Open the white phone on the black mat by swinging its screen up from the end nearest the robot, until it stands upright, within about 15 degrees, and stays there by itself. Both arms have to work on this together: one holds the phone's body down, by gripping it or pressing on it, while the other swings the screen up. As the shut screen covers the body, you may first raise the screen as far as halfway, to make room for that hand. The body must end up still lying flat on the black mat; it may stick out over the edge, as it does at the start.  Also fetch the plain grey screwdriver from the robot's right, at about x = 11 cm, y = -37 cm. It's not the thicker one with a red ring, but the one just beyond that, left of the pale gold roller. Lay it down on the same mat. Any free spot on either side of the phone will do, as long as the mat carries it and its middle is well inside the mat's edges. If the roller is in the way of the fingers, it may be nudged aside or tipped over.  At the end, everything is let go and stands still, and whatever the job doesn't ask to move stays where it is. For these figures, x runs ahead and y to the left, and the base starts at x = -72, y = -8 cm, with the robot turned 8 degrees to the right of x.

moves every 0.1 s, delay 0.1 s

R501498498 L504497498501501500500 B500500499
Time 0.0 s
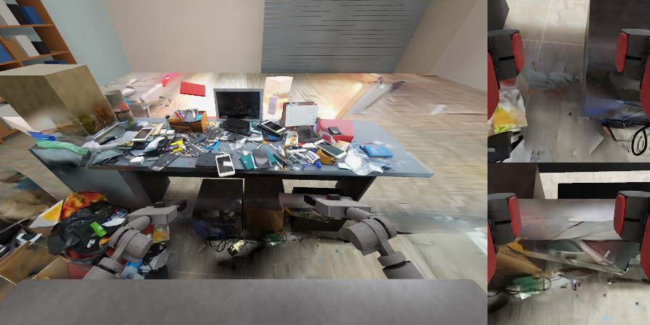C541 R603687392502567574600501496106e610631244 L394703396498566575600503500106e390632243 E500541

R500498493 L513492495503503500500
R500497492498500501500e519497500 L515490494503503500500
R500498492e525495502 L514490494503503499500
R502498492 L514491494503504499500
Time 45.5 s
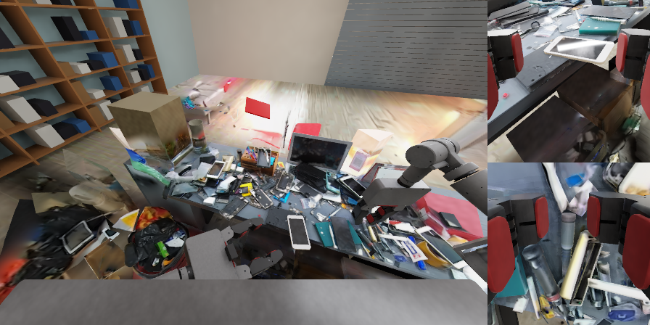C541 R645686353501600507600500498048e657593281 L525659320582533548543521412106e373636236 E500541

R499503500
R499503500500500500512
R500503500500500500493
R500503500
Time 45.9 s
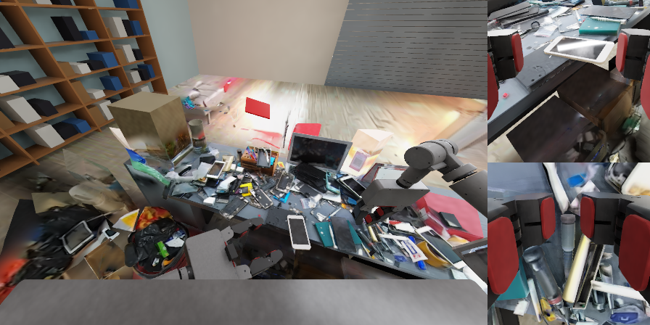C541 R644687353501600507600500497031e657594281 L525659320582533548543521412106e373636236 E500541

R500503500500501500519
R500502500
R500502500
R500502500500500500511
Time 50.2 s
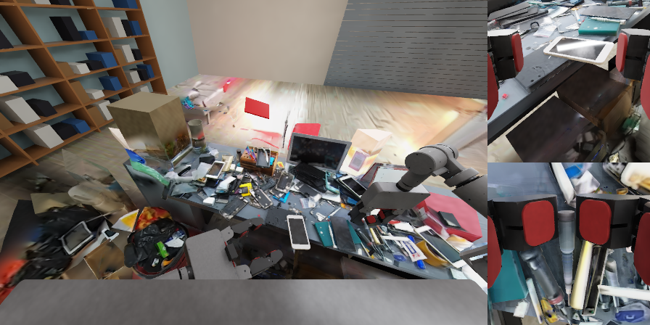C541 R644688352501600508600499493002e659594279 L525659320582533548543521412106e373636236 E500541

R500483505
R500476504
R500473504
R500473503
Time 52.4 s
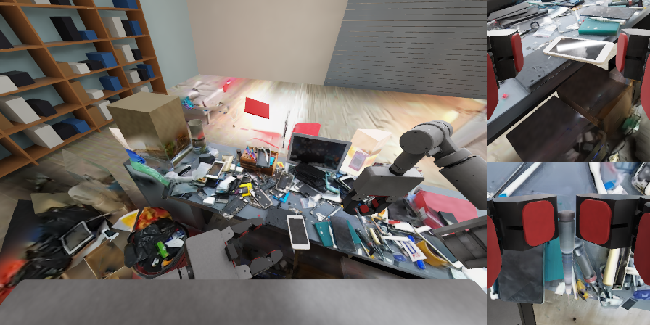C541 R631673356500600507600500494002e651591289 L524659320582533548543521412106e373636236 E500541

R486498503
R486498502e487506507
R486498502e485507507
R485498502
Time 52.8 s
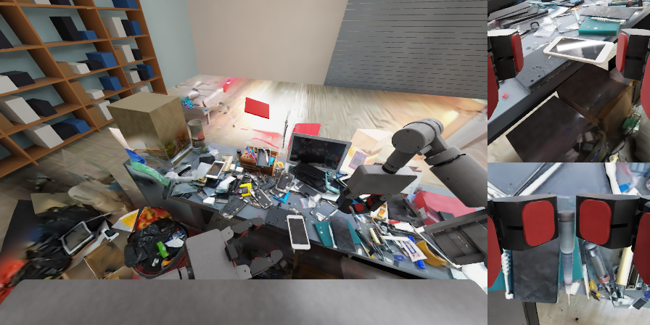C541 R625672357501600507600500494002e647592292 L524659320582533548543521412106e373636236 E500541

R488498502
R487498502
R486499502
R486499502e485506506
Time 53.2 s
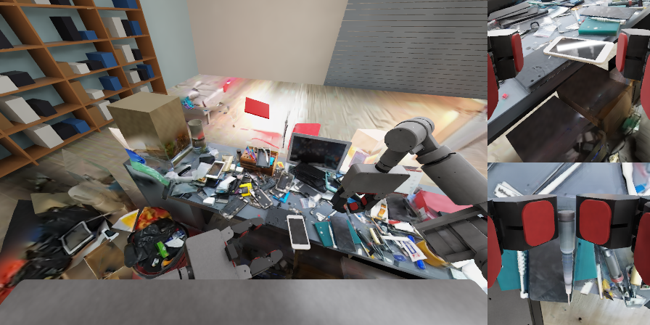C541 R619671358500600507600500494002e643593294 L524659320582533548543521412106e373636236 E500541

R486499503e484507507
R485499502
R485499502
R486499502
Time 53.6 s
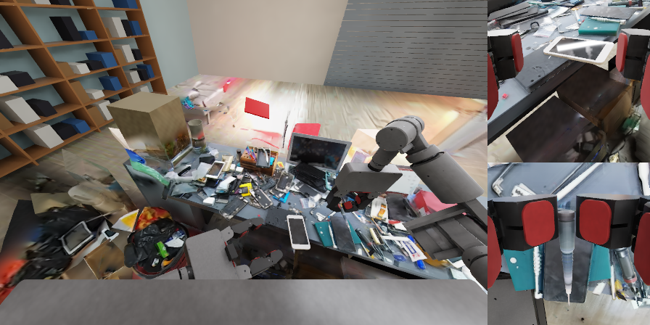C541 R613671359501600507600500494002e637595297 L524659320582533548543521412106e373636236 E500541

R487499502
R487500502500499501500e486505504
R486500502e484507504
R485501502
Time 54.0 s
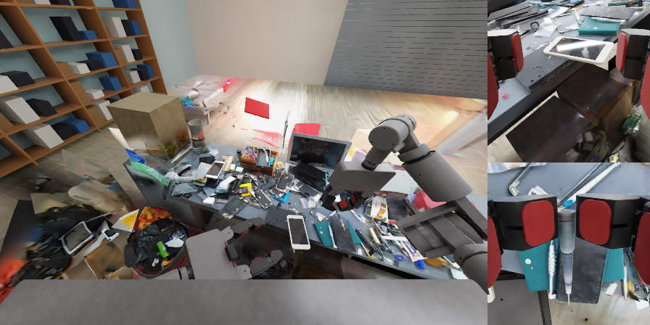C541 R608670360500600508600500494002e633595298 L524659320582533548543521412106e373636236 E500541

R485501502
R486501502500500501500
R486500502
R486500502
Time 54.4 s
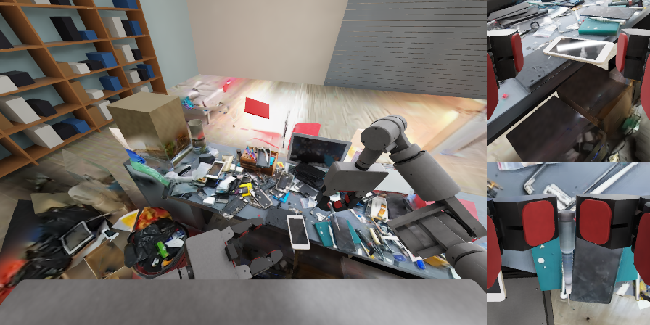C541 R602671360499600507600501495002e629596300 L524659320582533548543521412106e373636236 E500541

R486500503e485504503
R487501502500500501500e484505503
R486501502
R486501502
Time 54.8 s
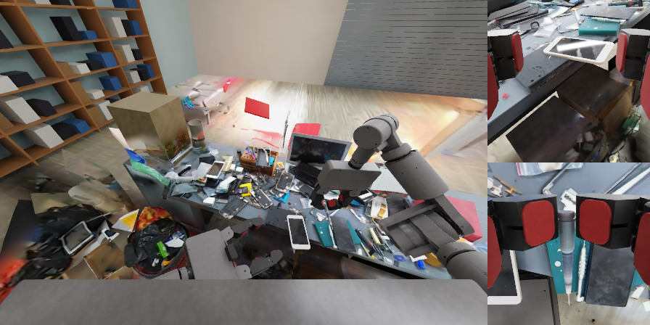C541 R596671362498600508600502494002e624597301 L524659320582533548543521412106e373636236 E500541

R485500502
R485500502500500501500
R486501502
R486501502
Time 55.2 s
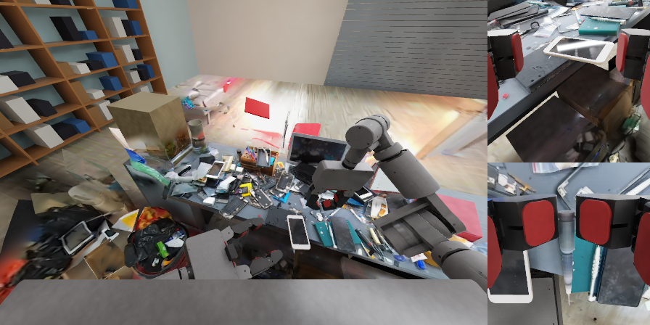C541 R591671362498600507600503495002e620597302 L524659320582533548543521412106e373636236 E500541

R487500502500499501500e485502502
R487500503e484503502
R487501502
R485501502
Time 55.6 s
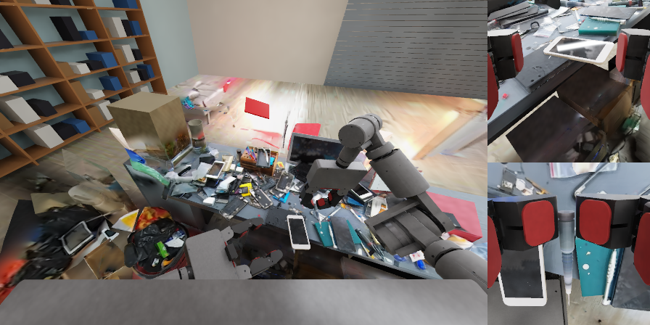C541 R585672363496600507600504495002e615597303 L524659320582533548543521412106e373636236 E500541

R485501502
R486501502500500501500
R486500502
R486500502
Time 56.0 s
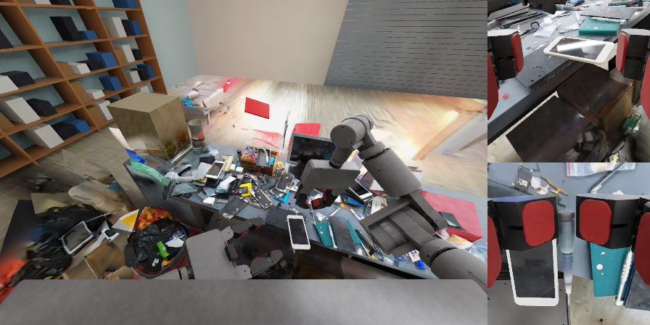C541 R579672364496600507600504496002e611597304 L524659320582533548543521412106e373636236 E500541

R487500502
R487501502500500501500e487501501
R486501502e486501500
R485501502
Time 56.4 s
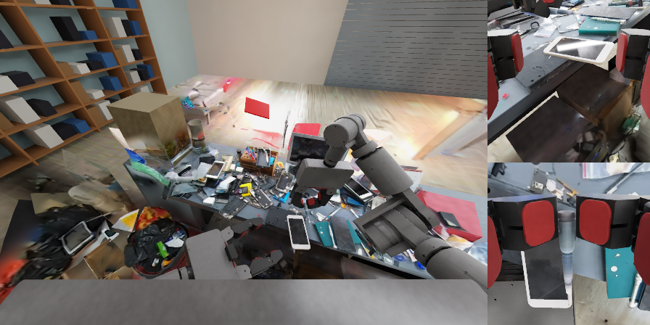C541 R574672365495600507600505495002e607596304 L524659320582533548543521412106e373636236 E500541

R485501502500500501500
R485500502
R486500502
R485500502500499501500
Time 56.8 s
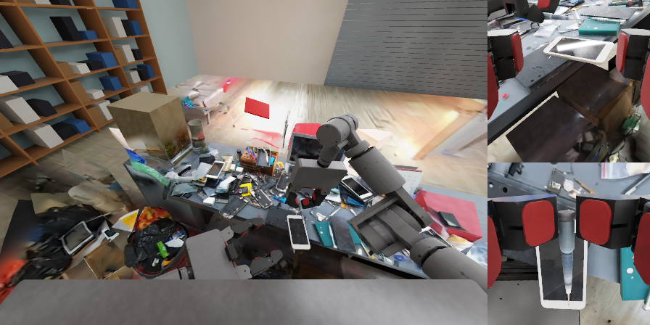C541 R567673365494600507600506496002e603596305 L524659320582533548543521412106e373636236 E500541

R487501502
R487501502
R486500502
R485500503
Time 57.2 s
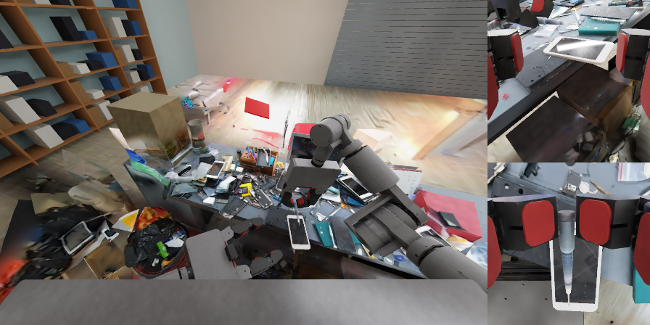C541 R562673366493600507600507497002e599594305 L524659320582533548543521412106e373636236 E500541

R485501502500500501500
R485501502
R486500502
R486500502
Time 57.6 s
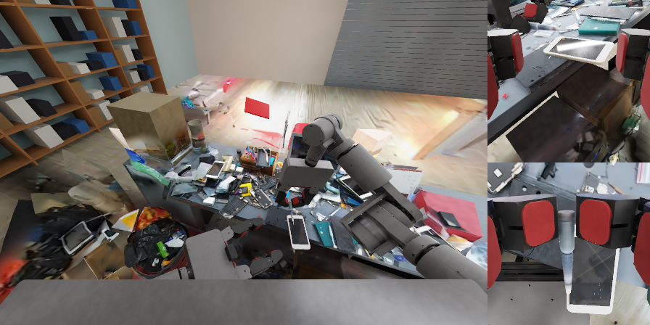C541 R557673367493600507600508497002e596593306 L524659320582533548543521412106e373636236 E500541

R487500502500500501500
R487503502e498494502
R487506502
R487506501
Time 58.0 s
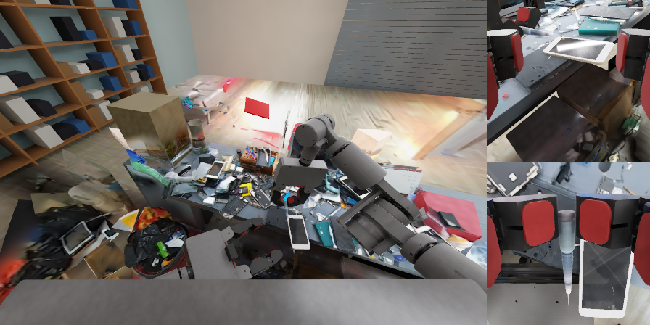C541 R551674368492599507600508497002e593590306 L524659320582533548543521412106e373636236 E500541

R489506501500499501500
R490505502
R491505502
R493504501
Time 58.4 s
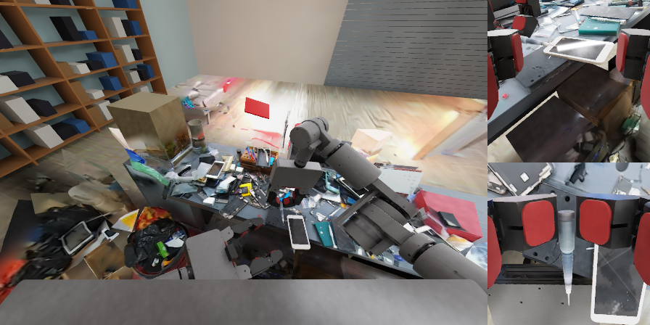C541 R546676369491599507600509497002e591590306 L524659320582533548543521412106e373636236 E500541

R496505500
R499506500
R499506500e505499501
R500507500e505499501
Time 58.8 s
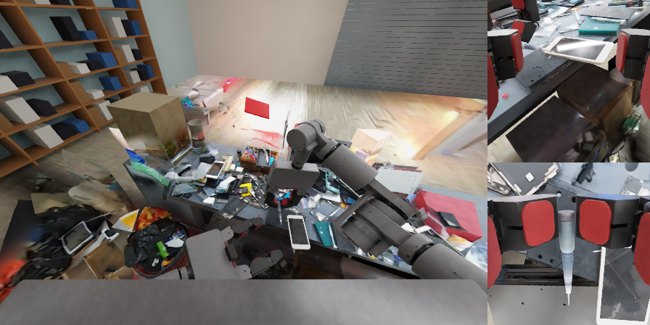C541 R545678369491599507600509497002e590590306 L524659320582533548543521412106e373636236 E500541

R501506500
R499505500
R500505500
R500505499
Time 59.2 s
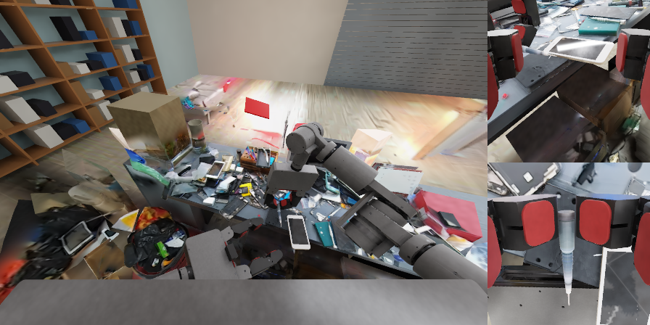C541 R544681369491599507600510498002e591590306 L524659320582533548543521412106e373636236 E500541

R500504500
R500504500
R499504500
R500504500
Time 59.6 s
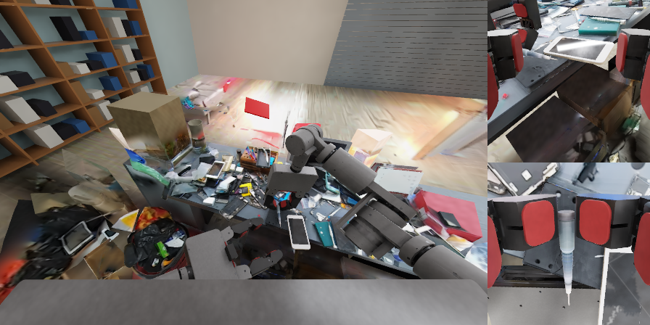C541 R544682369490599507599510497002e591591306 L524659320582533548543521412106e373636236 E500541

R500504500
R500504500e504498501
R500504500e505498501
R500504500
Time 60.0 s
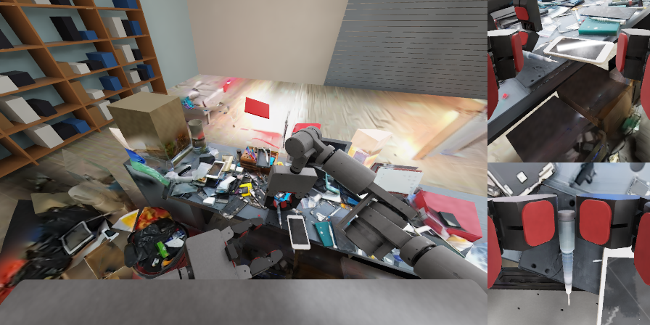C541 R545684370491599507600509498002e591591306 L524659320582533548543521412106e373636236 E500541

R500504500
R500502500
hold
hold
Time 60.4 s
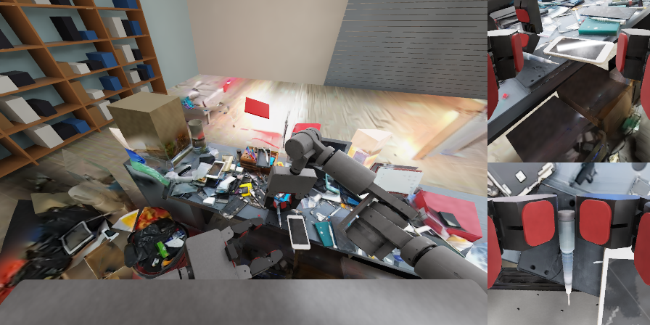C541 R545685370491599507600509498002e592591306 L524659320582533548543521412106e373636236 E500541

hold
R500500499500500500530 L497500505
R500499500500500500530 L493500510501500501500
R500499501500500500508 L492500512
L492500512501500501500
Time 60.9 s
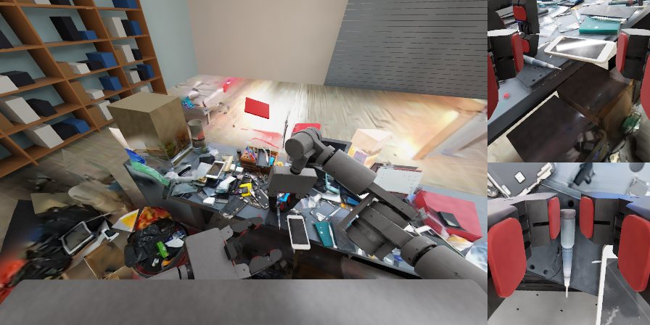C541 R545685370491599507600509498037e592591306 L524659321582533547542522412106e371635238 E500541

R499500499500500501505 L494500509
R500499499500500500506 L494500509501499501500
L493500510501499502500
R500499500499500500505 L492500511e492495513
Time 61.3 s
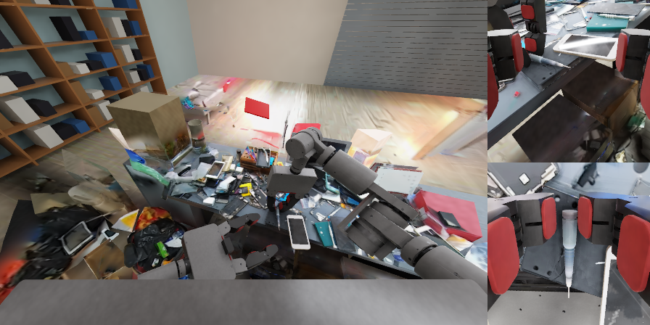C541 R544685370490599508599510497036e592591306 L521659325581534548542523412106e369634242 E500541

L492500513501500501500
L494500509
R500498500 L494500509501500501500
R500497500 L493500510
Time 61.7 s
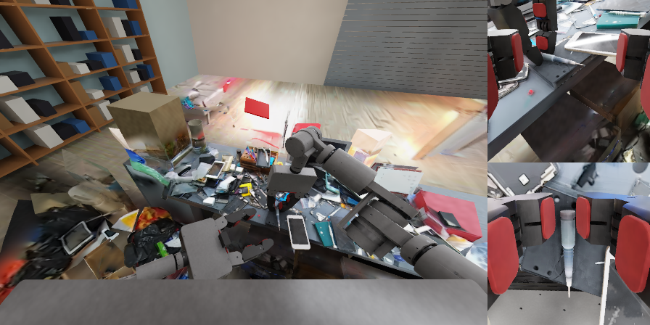C541 R544684370490599507599510497035e592590306 L518658330580534549542525413106e366632247 E500541

R501497499500500500505 L492500512501500502500
R500496500 L492500512e498498503
R500497500 L494500509501499501500e500500498
R500495500500500500518 L495501508e500500498
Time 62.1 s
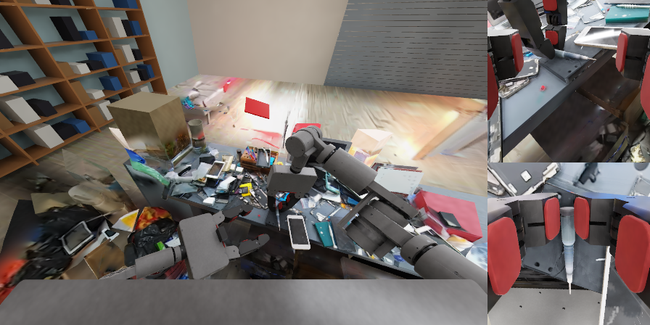C541 R544684369490599506599510498031e592590306 L514659335579535550542527414106e364630251 E500541

R500492500500500500512 L494501510501500501500
R500491500 L493500512
R500491500500500500510 L493500513501500501500
R500493501 L494501509e501501499
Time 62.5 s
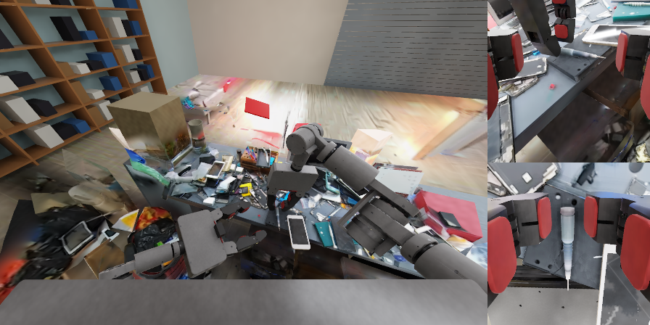C541 R545681370491599507600510498047e592590306 L512659339579535550542529414106e363629252 E500541

R499493498504499500540 L495501509501499502500e502502498
R498491496507498501540 L495502510
R499492494507498501533e520520493 L494501512501500501500
R500491495508498500540 L494501513502500501500
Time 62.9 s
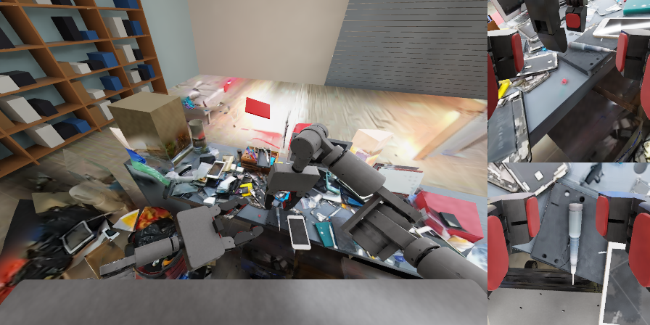C541 R543677368489599513599511501084e596594305 L510659343578536551542531415106e363628254 E500541

R500494497506499500513 L495501510
R500495497505499500500 L496501509501500501500
R499492496507498500500 L496502511
R498491495508497501500 L495502513501500502500e503501503
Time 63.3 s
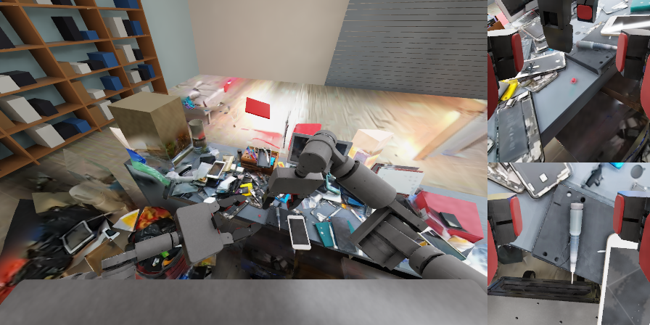C541 R543667366488597522599511504106e602593302 L508653347577536553542533416106e362620254 E500541

R499492494508497501500 L495502514e504502502
R500495497505499500500 L497503509
R500497497505499500500e502514490 L498501509501499501500
R499497497507498501500e504518486 L497503512
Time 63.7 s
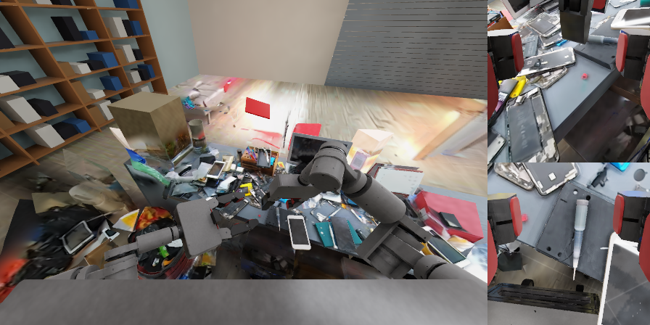C541 R542671365486594531599511508106e605606298 L506661353576537553541534416106e362627258 E500541

R499498495508497501500 L497503513501500502500
R499498496508498500500 L496502514502500502500
R500498498506499500500 L497501510
R500499498506498501500 L498502509
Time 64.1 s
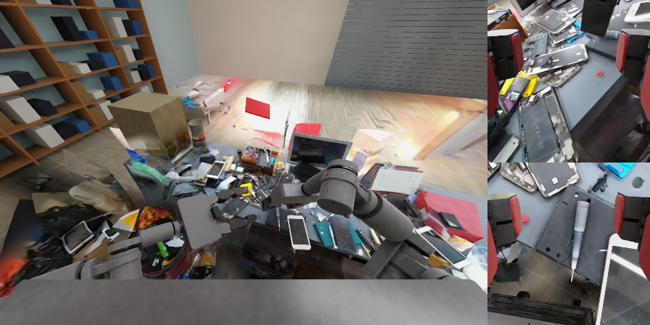C541 R541670363485590540599511513106e607613293 L504661358575538554541538417106e362626261 E500541

R500499498507498501500 L498503512501499501500
R500500497508498500500 L497502514e505501504
R499499498508498500500 L497502513501500501500
R500500498505498500500 L498502510
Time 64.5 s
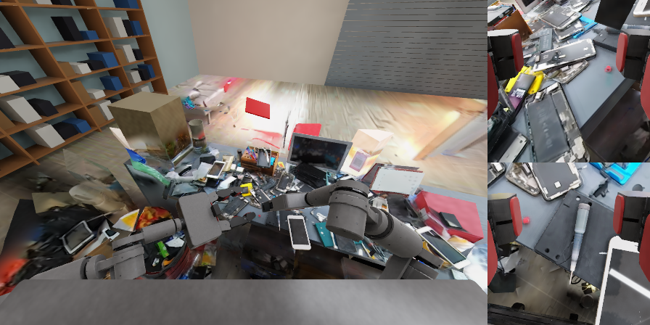C541 R541663361482585549598510518106e612611287 L503657362574538555541539418106e364619261 E500541

R500500499505498501500 L499502509501500501500
R500500499506498501500e505513483 L498502509501500502500e505502501
R500500498505499500500e502512483 L498502509e505503501
R500499499504499500500 L498503507500499501500
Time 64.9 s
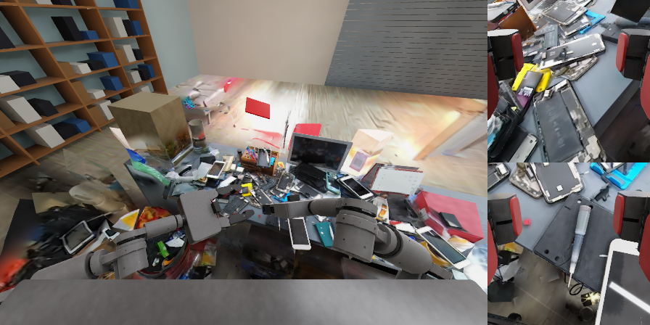C541 R541664360480581555597510520106e616615281 L502658366573539556540541418106e365619263 E500541

R499500499504499500500 L499501507
R500500499504499500500 L499502506501500501500
R500500499504499500500 L499501505
R500500500503499500500e501509485 L499501505
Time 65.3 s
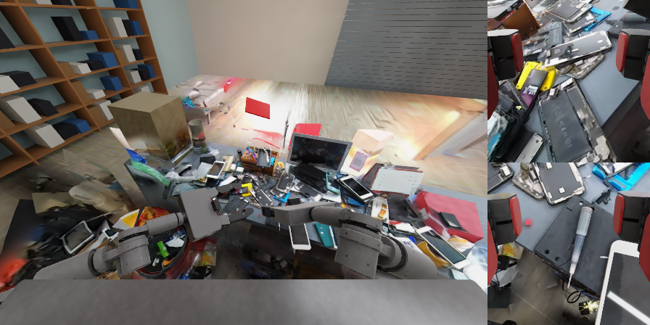C541 R541670360480578560597508523106e617625276 L502665369573540556540542419106e365626265 E500541

Re497508487 L499501504
R499499498505498501500
R498500497509497501500
R499500498510497501500 Le504504495
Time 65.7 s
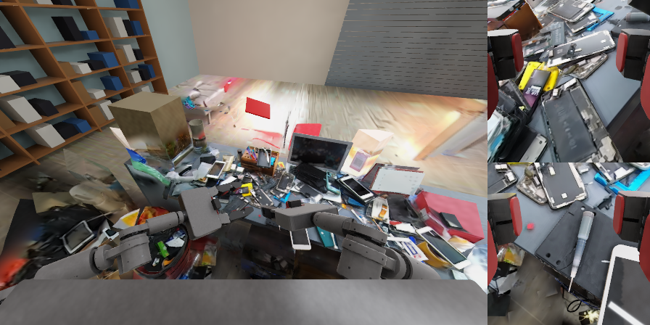C541 R540662359478574563597508524106e619621271 L502658370572540557540542419106e366619264 E500541

R501500498508498500500e512509470 Le504505495
R500500498508498500500e510508468
R499501497509497500500
R499501496510497501500
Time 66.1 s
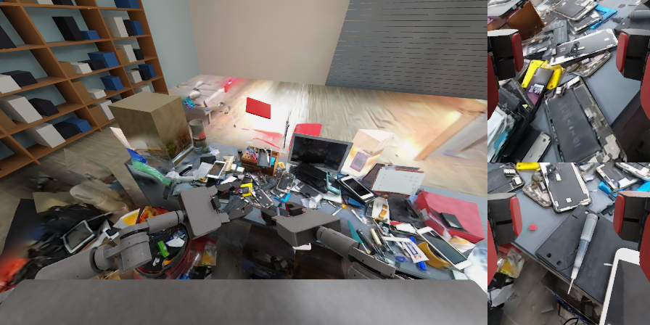C541 R540663358474564572595505530106e626625257 L501658371572540557541542419106e367619264 E500541

R500499498508498501500
R499498498508497501500
R498500497509497501500e513499466
R499499497510497500500e511499465
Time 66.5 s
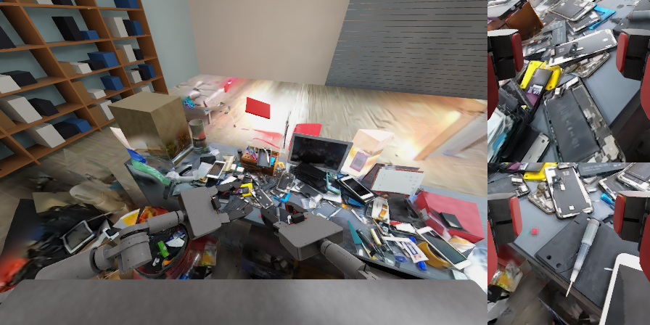C541 R539663356470554579594502535106e635624246 L501659370572540557540543419106e367620263 E500541

R498501496508498500500 Le504504496
R500501499504499500500 Le504504496
hold
hold
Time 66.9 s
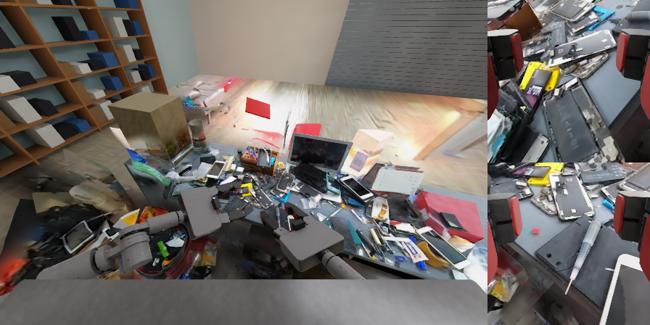C541 R539663355467547582593499537106e638624236 L501659370572540557540542419106e368621263 E500541

hold
hold
B500504494
B499506489
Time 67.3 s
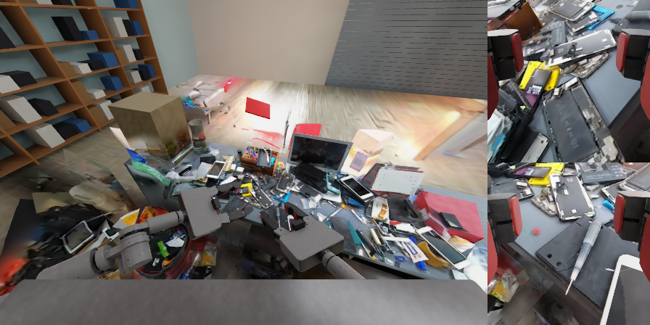C541 R539663355467547582593499537106e638624236 L501659370572540557540542419106e368621263 E500541

B498509484
B498511482
B497512479
B497512478
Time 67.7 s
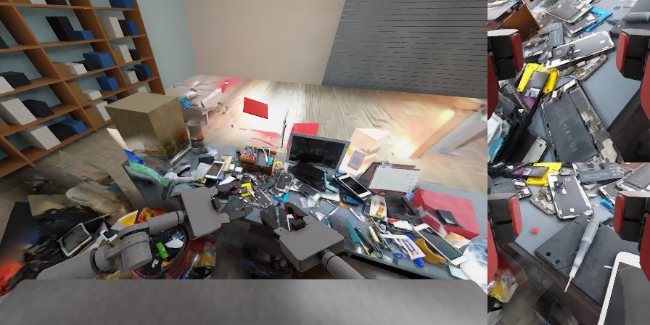C541 R539663355468547582593499537106e638624236 L502659370572540556540543419106e368621263 E500541

B497512478
B497512477
B497512477
B497512477
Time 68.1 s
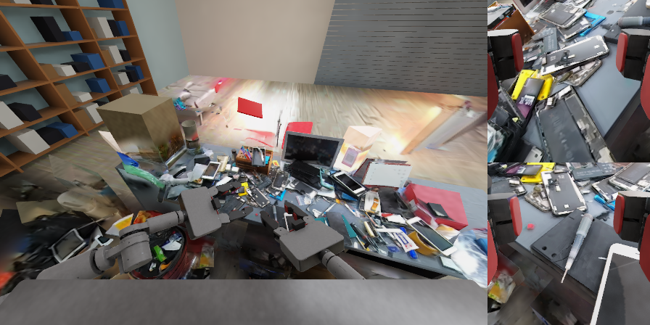C541 R535668359468547582593499536106e633628239 L498663374573540556539543418106e363625268 E500541

B497512477
B497512477
B497511477
B497511478
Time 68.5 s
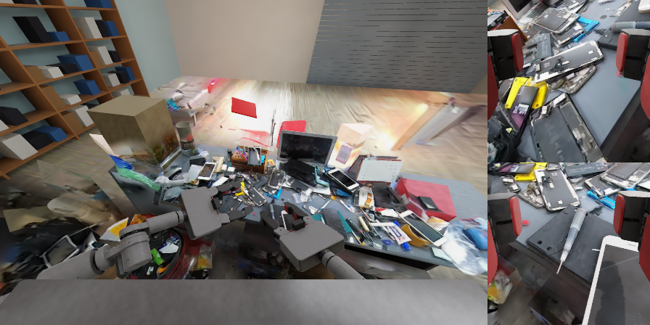C541 R536667356468547582593499537106e635627237 L498662371572540556540543419106e365624264 E500541

B497511478
B497512478
B497512477
B497512477
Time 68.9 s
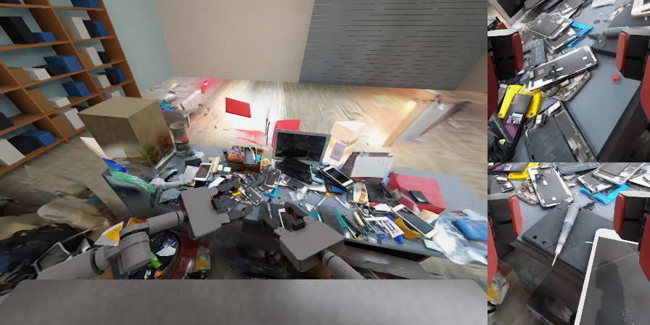C542 R535669355469547583593499536106e632630235 L498665371573540556539543418106e363627266 E500541

B497512477
B497512477
B497512477
B497512477
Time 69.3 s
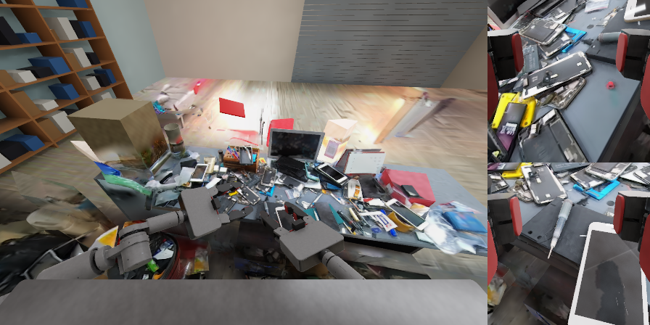C541 R536666357469547583593499536106e634627237 L499662373573540555539543418106e364624267 E500541

B497512477
B497512478
B497512478
B497511478
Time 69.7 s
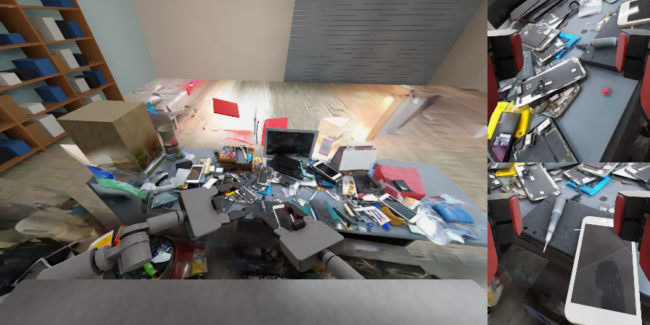C541 R540669359468547582593499537106e638630240 L503665374573540556540543419106e368627267 E500541

B497511478
B497511477
B497512477
B497512477
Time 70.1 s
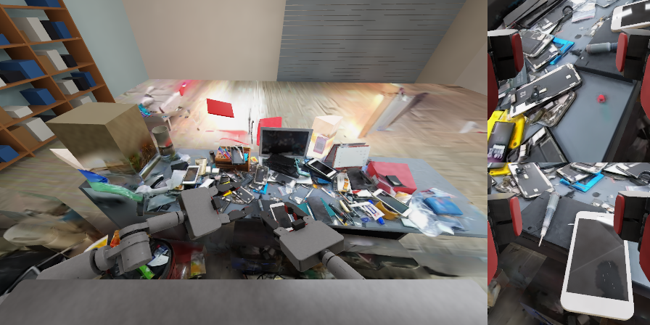C541 R540669359468547582593499537106e638630239 L503665374573540556540543419106e368627267 E500541

B497512477
B497512477
B497512477
B496512478
